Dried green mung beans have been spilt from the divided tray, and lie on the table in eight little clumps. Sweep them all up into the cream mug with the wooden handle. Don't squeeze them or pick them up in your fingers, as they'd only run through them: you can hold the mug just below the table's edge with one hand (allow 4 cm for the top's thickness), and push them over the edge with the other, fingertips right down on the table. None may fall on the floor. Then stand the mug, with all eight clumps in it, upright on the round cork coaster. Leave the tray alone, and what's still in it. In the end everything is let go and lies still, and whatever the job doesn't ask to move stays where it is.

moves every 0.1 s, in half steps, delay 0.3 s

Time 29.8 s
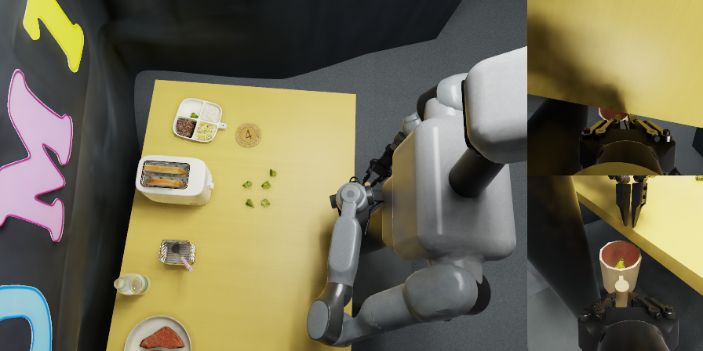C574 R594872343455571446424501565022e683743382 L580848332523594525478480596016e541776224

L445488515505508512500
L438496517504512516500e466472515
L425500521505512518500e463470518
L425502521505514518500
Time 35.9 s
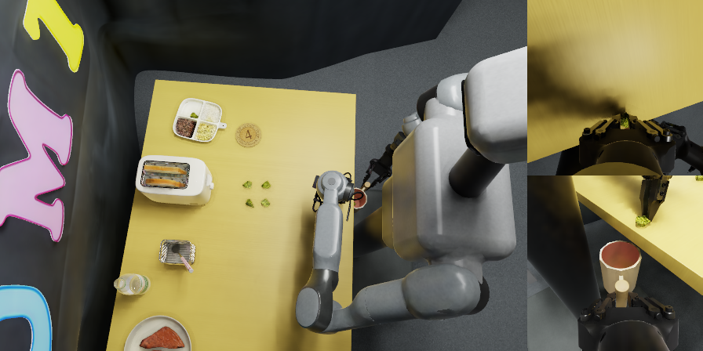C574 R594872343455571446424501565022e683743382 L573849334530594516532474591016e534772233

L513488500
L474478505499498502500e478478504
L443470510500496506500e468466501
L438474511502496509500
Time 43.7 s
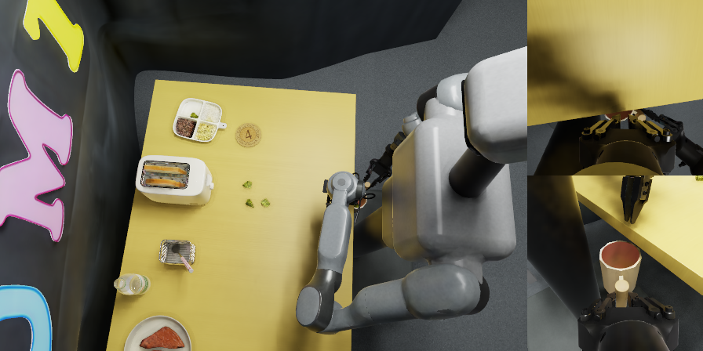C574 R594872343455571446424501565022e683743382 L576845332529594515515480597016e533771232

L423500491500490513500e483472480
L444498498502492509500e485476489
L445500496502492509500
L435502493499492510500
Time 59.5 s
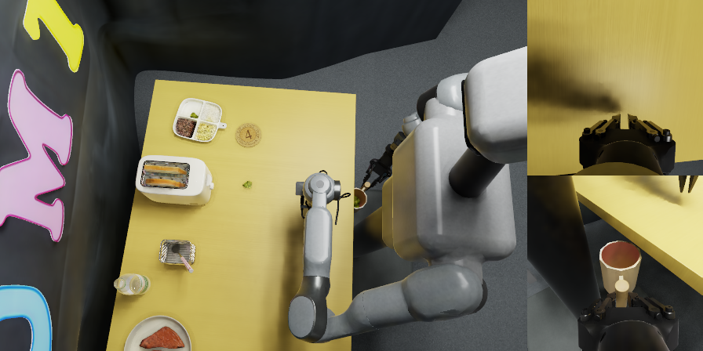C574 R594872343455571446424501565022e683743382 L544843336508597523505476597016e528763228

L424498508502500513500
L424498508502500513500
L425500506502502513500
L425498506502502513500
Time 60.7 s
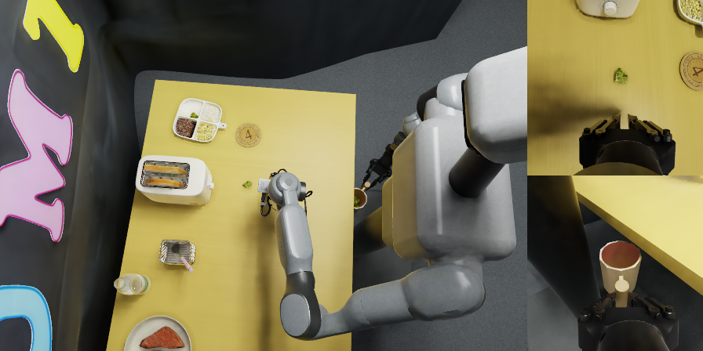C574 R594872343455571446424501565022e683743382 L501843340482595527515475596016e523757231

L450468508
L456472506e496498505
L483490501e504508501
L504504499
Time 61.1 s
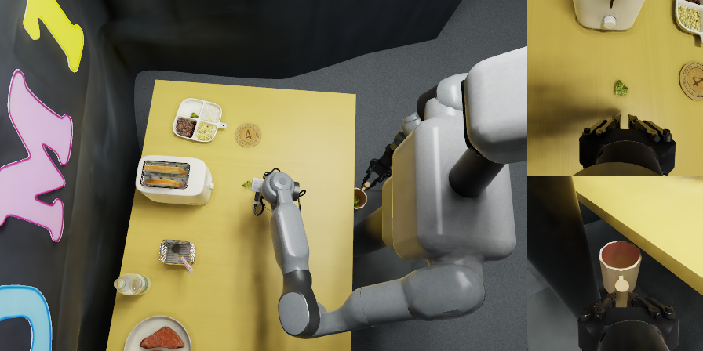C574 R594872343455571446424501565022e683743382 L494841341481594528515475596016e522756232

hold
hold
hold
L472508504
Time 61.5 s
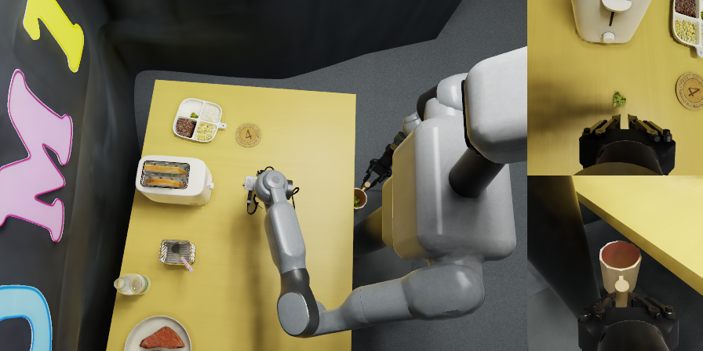C574 R594872343455571446424501565022e683743382 L490839341480594528515475596016e522756233

L444516506
L445512502
L441514501
L437518508
L451524502
L478528496
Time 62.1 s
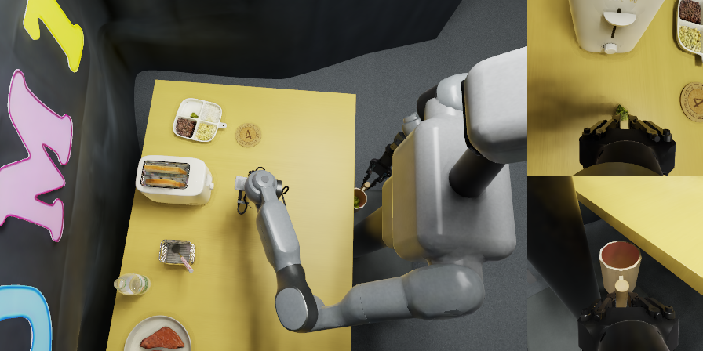C574 R594872343455571446424501565022e683743382 L482842342481594528515475595016e521755236

L498526499
L504524499
L506512500
L511506499
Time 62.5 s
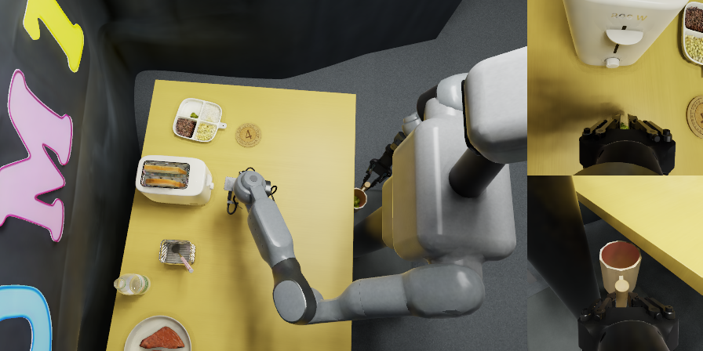C574 R594872343455571446424501565022e683743382 L475846343480594528515475596016e520755240

L523500499
L535500496
L554502495499502498500
L564502496499504496500
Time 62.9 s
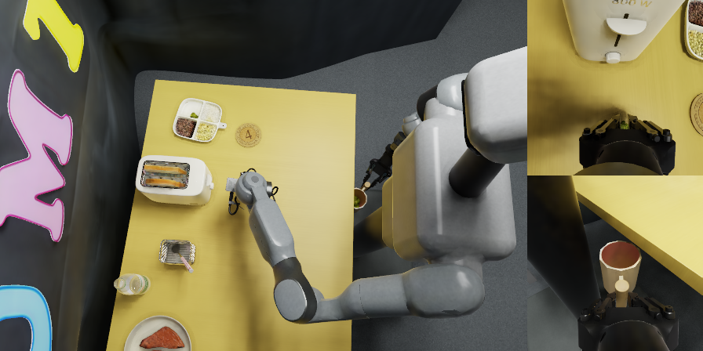C574 R594872343455571446424501565022e683743382 L476848343480594528515475596016e521756240

L570500496500504494500
L568500496498502491500
L568500498498502491500
L566500497498504491500
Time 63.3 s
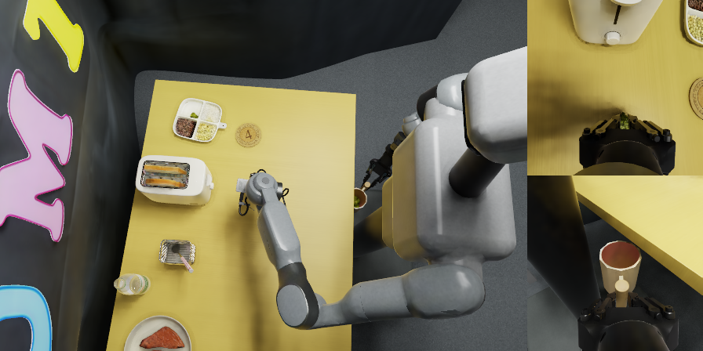C574 R594872343455571446424501565022e683743382 L486848342482595527515475596016e522758236

L569500494497504489500
L567500493498502491500e518524489
L566500495498502491500e522526488
L570500496499502489500
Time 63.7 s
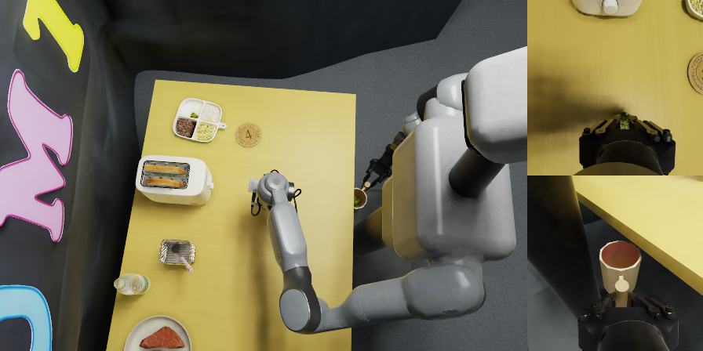C574 R594872343455571446424501565022e683743382 L499848340489596526515476596016e524760234

L566500497498502491500
L564500494498502491500
L568500496498504491500
L567500493498504491500
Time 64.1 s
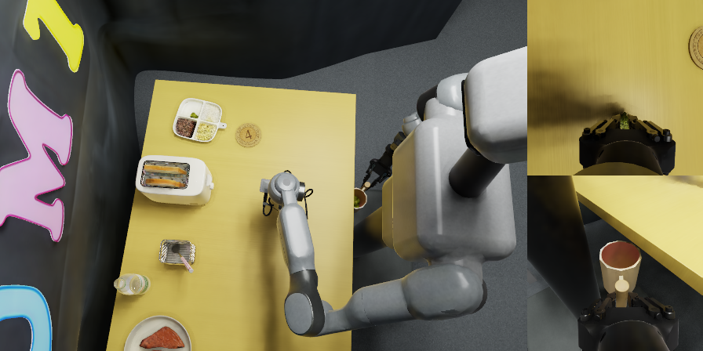C574 R594872343455571446424501565022e683743382 L512848339495597524515477596016e527763232

L569500494497502489500
L567500493497502491500
L566500495498502491500
L569498494499502489500
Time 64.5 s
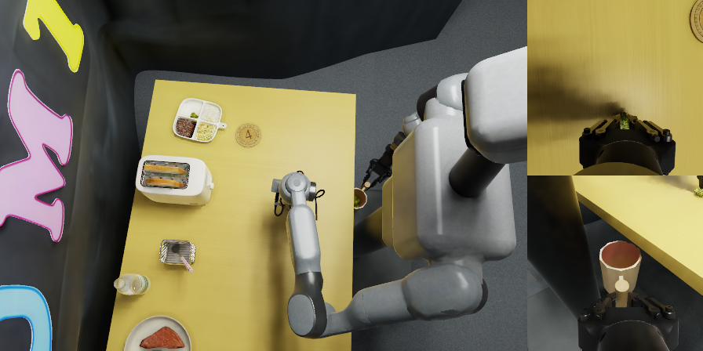C574 R594872343455571446424501565022e683743382 L525848338502597523515477596016e529765231

L567500491497502491500
L567500493498502491500
L570498496499504489500
L567498493497504491500e495496503
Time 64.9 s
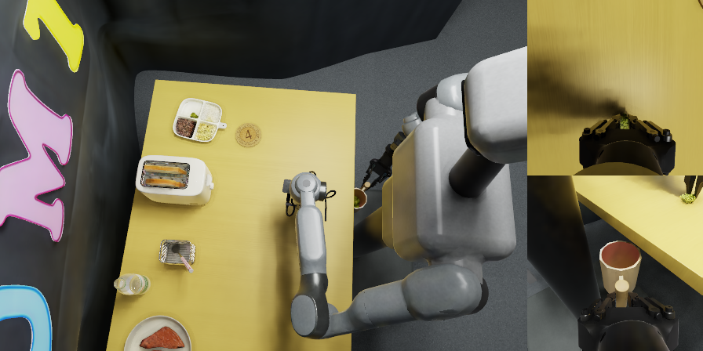C574 R594872343455571446424501565022e683743382 L537848336509597521515478596016e531768230

L564500494498502491500e493494504
L566498497498502491500
L565500493498502491500
L569498494498504491500
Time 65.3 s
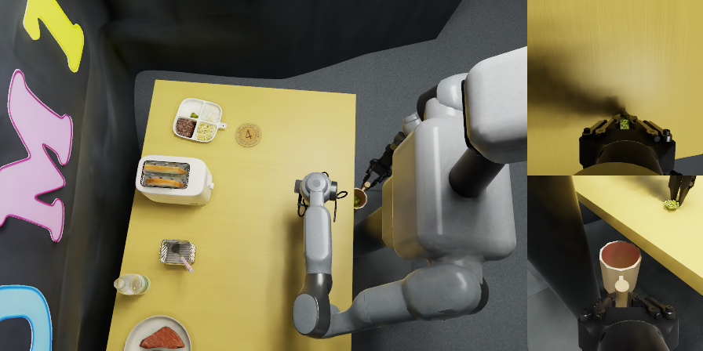C574 R594872343455571446424501565022e683743382 L550849335516597519515479597016e532769230

L569498492497504491500
L569498494497502491500
L568500496499502489500e502504507
L569500494499502489500e502504507
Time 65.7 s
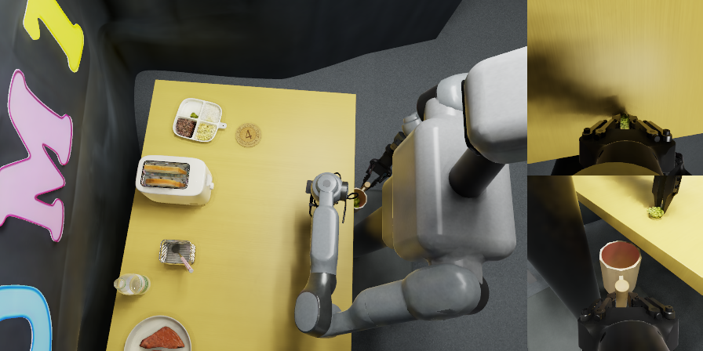C574 R594872343455571446424501565022e683743382 L563849334522596517515479597016e533770231

L556498494498502493500
L552498495498502493500
L532492497
L513488498
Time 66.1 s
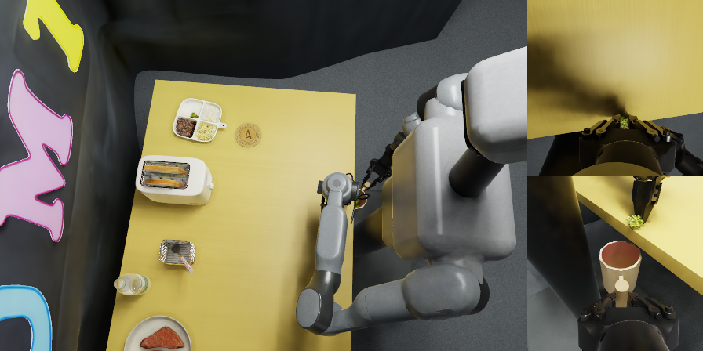C574 R594872343455571446424501565022e683743382 L575849333528595516515480597016e534772232

L485472502
L461458503e471468498
L445442496e464458487
L444432485
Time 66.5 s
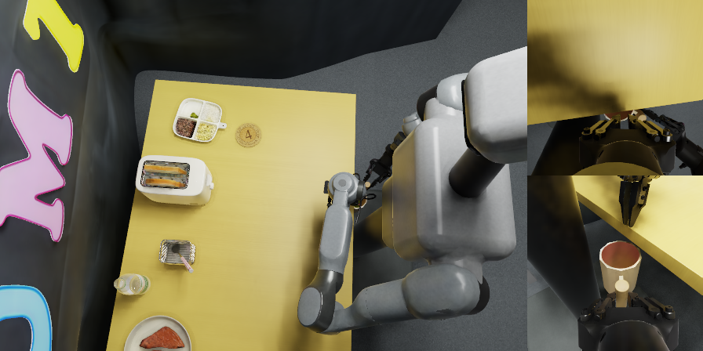C574 R594872343455571446424501565022e683743382 L580846332531594514515480597016e534771232

L450432485
L456438487
L475466492
L490488497
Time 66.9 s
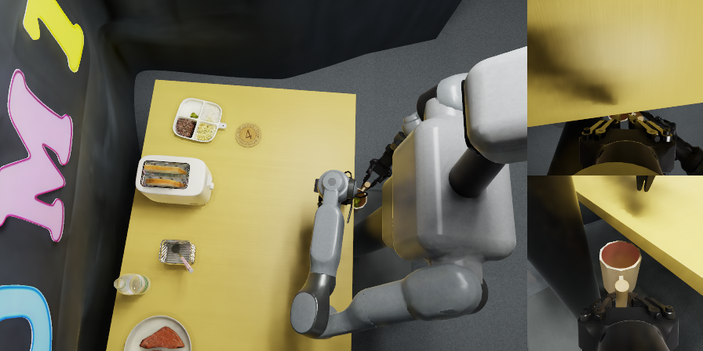C574 R594872343455571446424501565022e683743382 L571836330531594514515480597016e529766230

hold
hold
hold
hold
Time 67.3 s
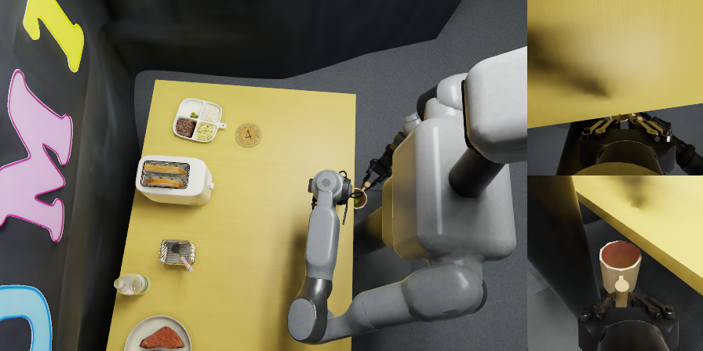C574 R594872343455571446424501565022e683743382 L566830329530594515515480597016e527762228

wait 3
R519502512
R539504524
R556502536
R557494540
R549464546
R541440552500502500490
R527416548
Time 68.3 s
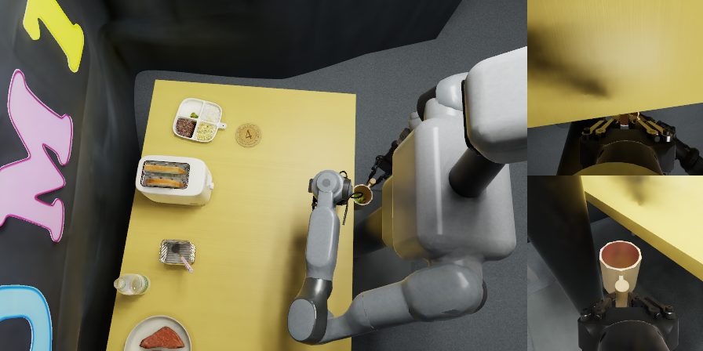C574 R602871348455571446424501565022e684737384 L567830329530594515515480597016e527762227

R522410544
R514404542
R514404542
R514406542
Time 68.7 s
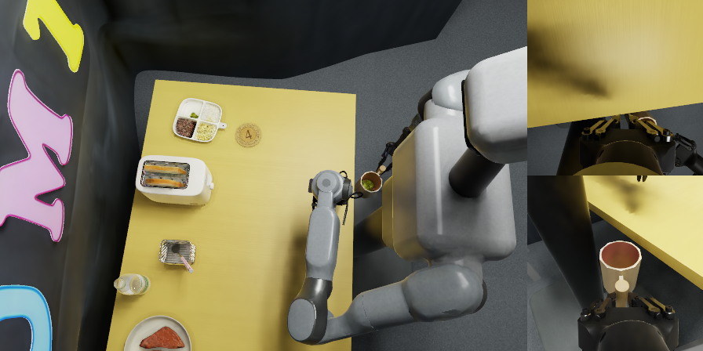C574 R607859357453570446425501566022e686725387 L567830329530594515515480597016e527762227

R515406540
R510406543
R504408543
R476438537502500499490
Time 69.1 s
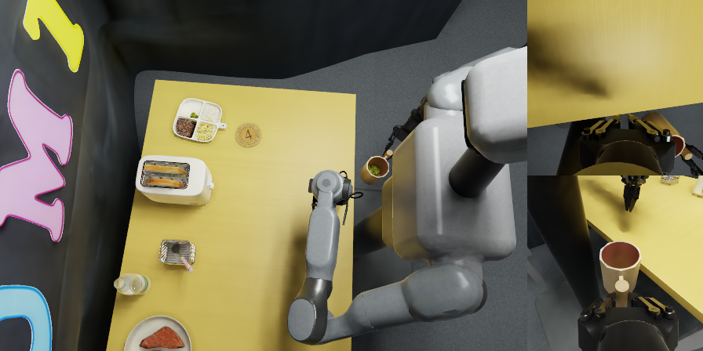C574 R609840365453570446425500566022e685705391 L567830329530594515515480597016e527762227

R452468527502504499490
R437478521500506500490
R435488516500506500490
R431496515500506500490
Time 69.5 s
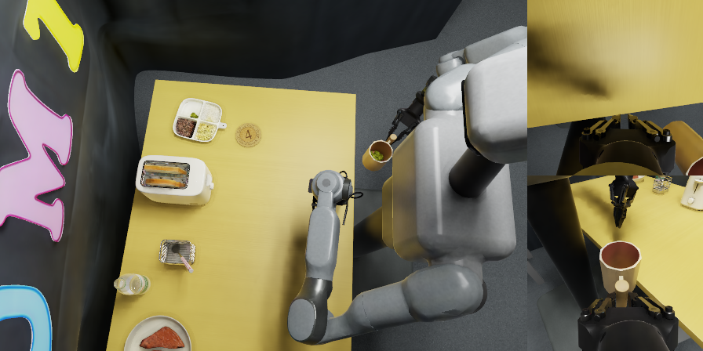C574 R606825373453571448426500567022e682691393 L567830329530594515515480597016e527762227

R423498512499506502490
R450498508
R448498507499504502490
R437502514500506500490
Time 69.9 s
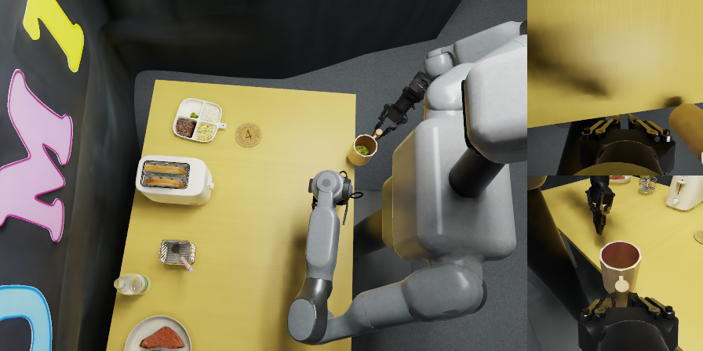C574 R591823377450572451430501572022e679693398 L567830329530594515515480597016e527762227

R421498514501506504490
R448498507
R448496505499504502490
R438500512500506500490
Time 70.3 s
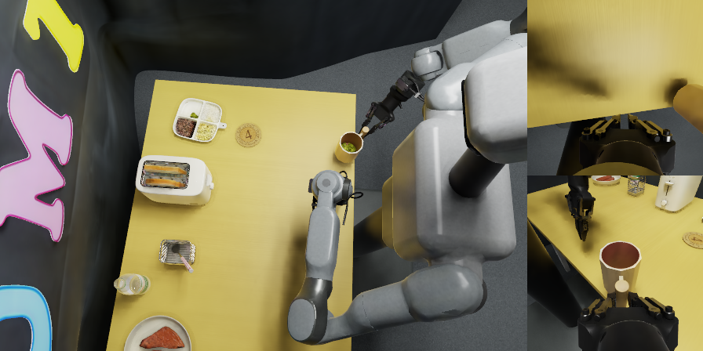C574 R582824380449571453433501574022e678697402 L567830329530594515515480597016e527762227

R421496514499506502490
R448498507
R448496507501502502490
R438500512500506500490
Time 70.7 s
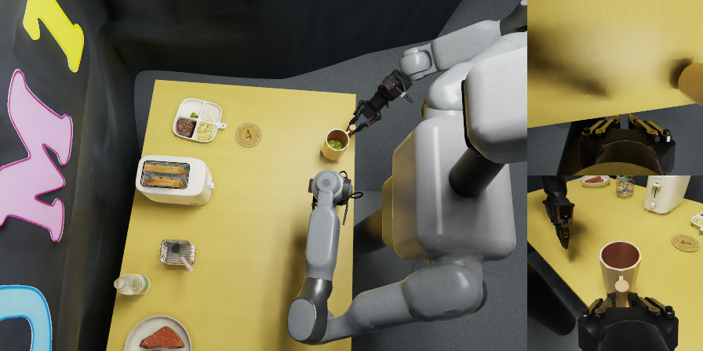C574 R571824382446571455437501577022e675702407 L567830329530594515515480597016e527762227

R421496514499506502490
R447498509
R447498509501504502490
R437502514502508501490
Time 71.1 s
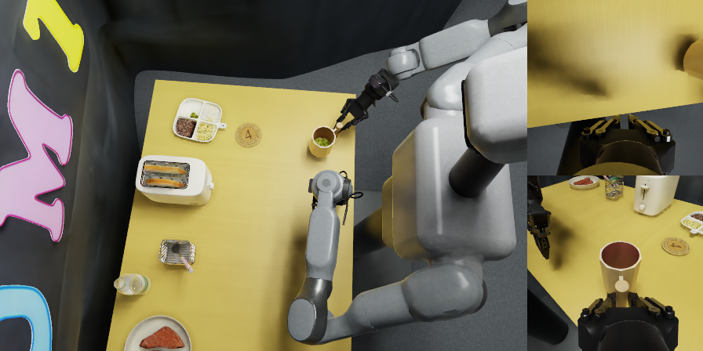C574 R560824384445571457440502580022e671708412 L567830329530594515515480597016e527762227

R423498514501506502490e454526542
R450498506e465514531
R452500506499502502490
R440502513500508500490
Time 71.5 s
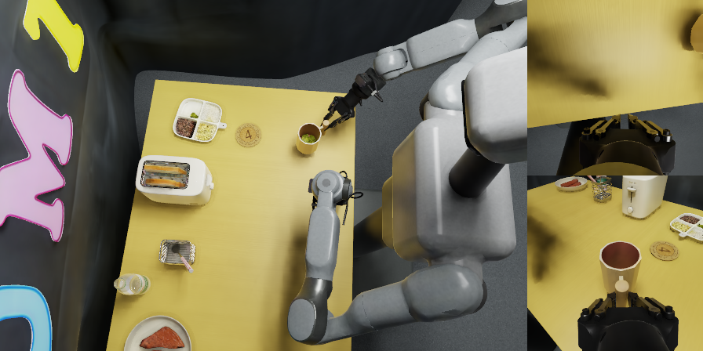C574 R548824387442571460444501583022e666714417 L567830329530594515515480597016e527762227

R422500516500508500490
R450498506
R450498508501502502490
R440502513500506500490
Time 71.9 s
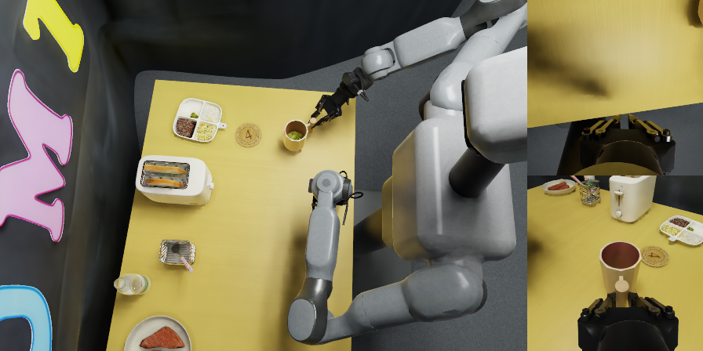C574 R537824389441571463448501585022e659718423 L567830329530594515515480597016e527762227

R433498513502506501490
R447498509
R459498504499502502490
R464500508
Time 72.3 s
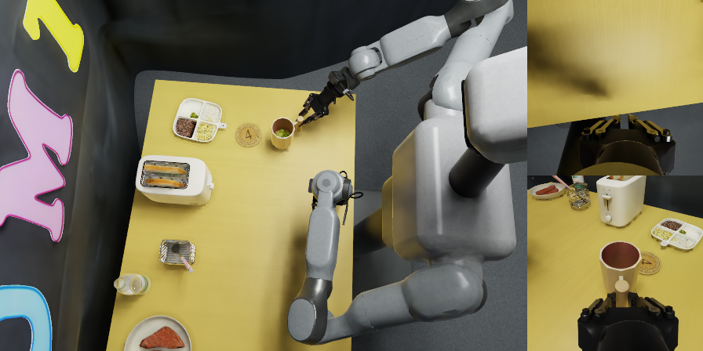C574 R526825392439571465451501587022e651721429 L567830329530594515515480597016e527762227

R469500507500502500490
R473500506
R480500504502502501490
R484500506
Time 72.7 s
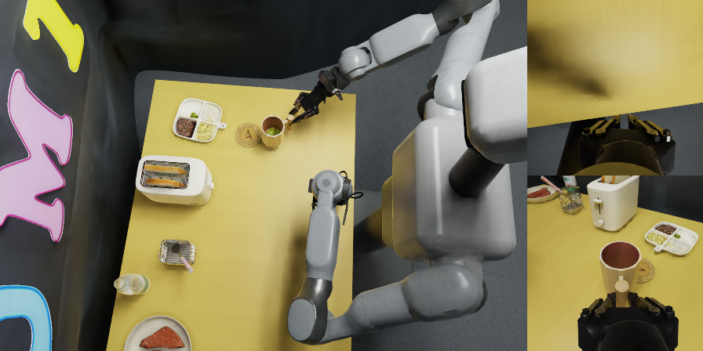C574 R518825393438571466453501588022e643722432 L567830329530594515515480597016e527762227

R487500502
R486500504
R486500504500502500490
R486498504
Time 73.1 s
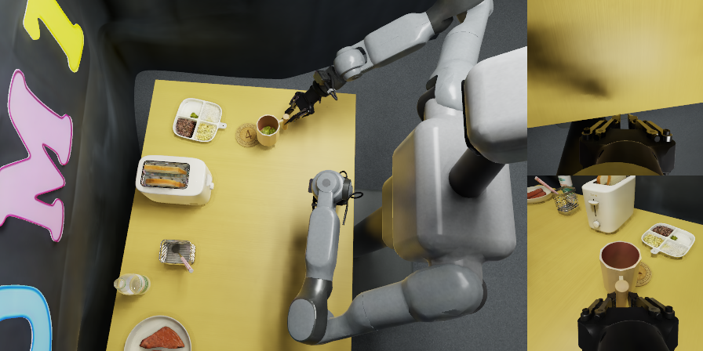C574 R515825394437571467454501589022e640722434 L567830329530594515515480597016e527762227

R489498503
R493500502
R498500501
hold
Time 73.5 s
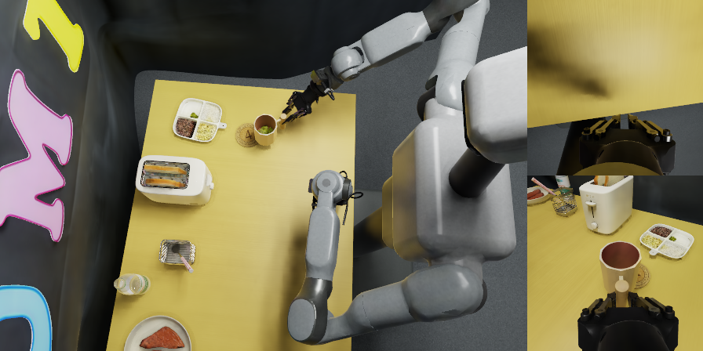C574 R513825394437571468455501589022e638722435 L567830329530594515515480597016e527762227

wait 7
R475506507
R453510511
R442512514
R447512509
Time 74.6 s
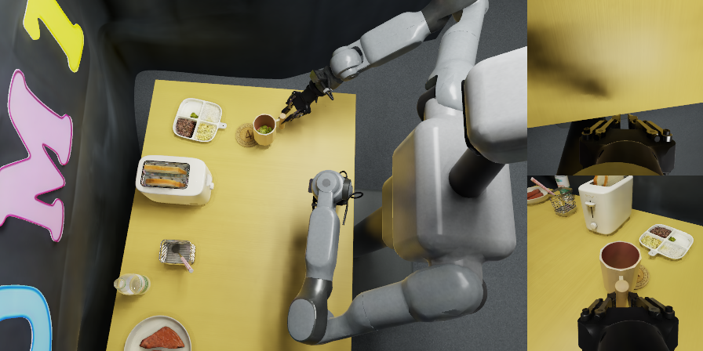C574 R512825394437571468455501590022e635722435 L567830329530594515515480597016e527762227

R458512508
R474508505
R482512503
R487516502
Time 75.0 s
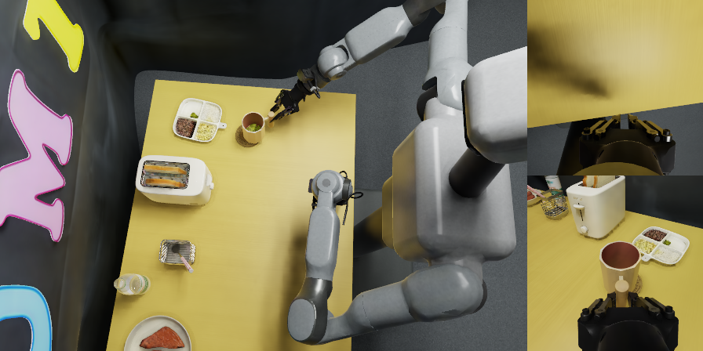C574 R501827397437570468456501590022e621717440 L567830329530594515515480597016e527762227

R489520501
R494518500
R498512499
R502510499
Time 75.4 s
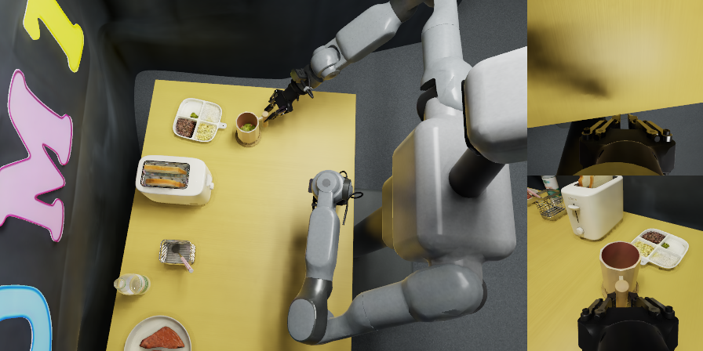C574 R497829398436570468456501590022e611713441 L567830329530594515515480597016e527762227

R504512499
R504514501
R504516501
R502516499
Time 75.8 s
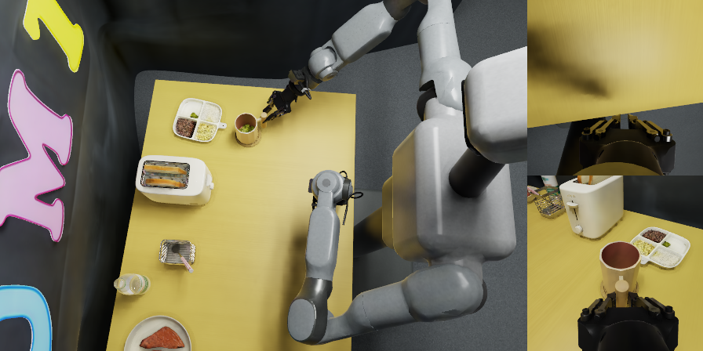C574 R496830398437571468455501589022e606711441 L567830329530594515515480597016e527762227

R504512499
R504506499
R504504499
R504504499
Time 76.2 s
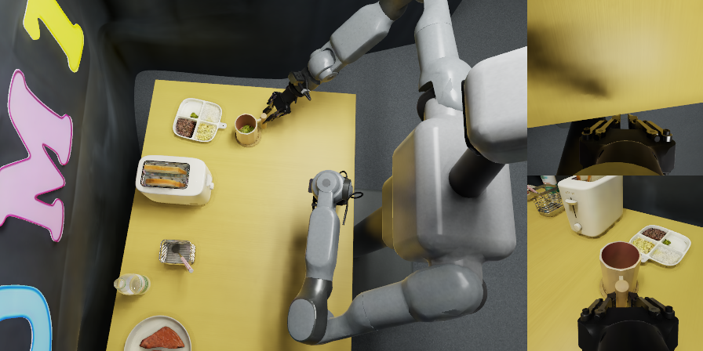C574 R496833398437571468455501589022e602710441 L567830329530594515515480597016e527762227

R504504499
R504504499
R504502499
R504502499
R502502501
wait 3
R502502501500502500531
R502502501500502500531
R501502498500500500527
R498498499500500500509
R498498499
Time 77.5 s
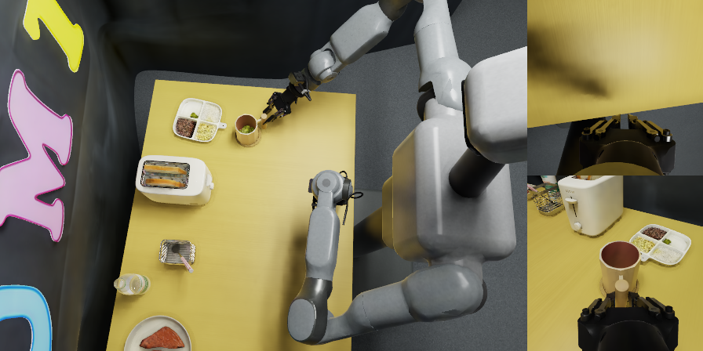C574 R496833398437571468455500590034e602710441 L567830329530594515515480597016e527762227

R496496501
R496496501
R498498499
R511488505500500500509
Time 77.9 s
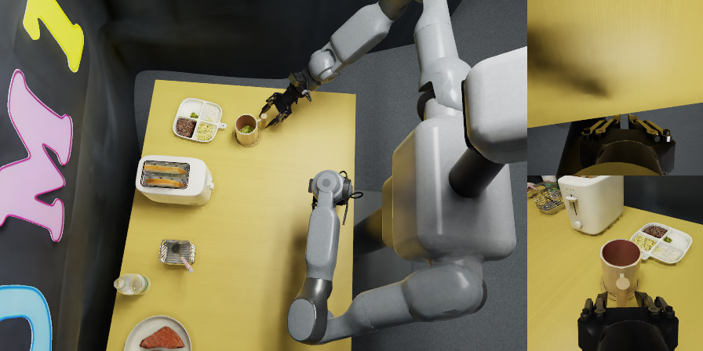C574 R497834398437571468455501589051e602710441 L567830329530594515515480597016e527762227

R520478510500500500509
R528458517499502502506
R535444521
R534428525496506505500
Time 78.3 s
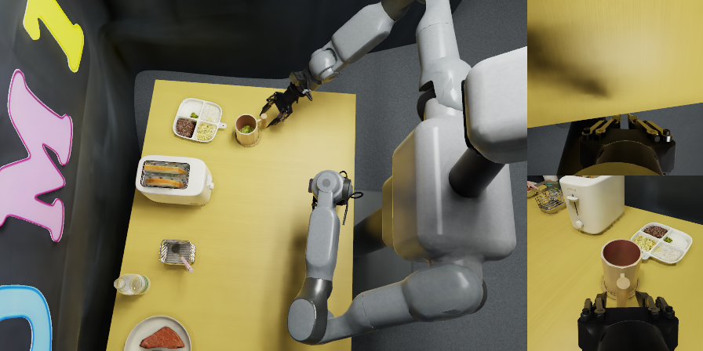C574 R498832398438572468455500589056e608712440 L567830329530594515515480597016e527762227

R535424529496506505500
R534430525497504503500
R533440523
R517466513
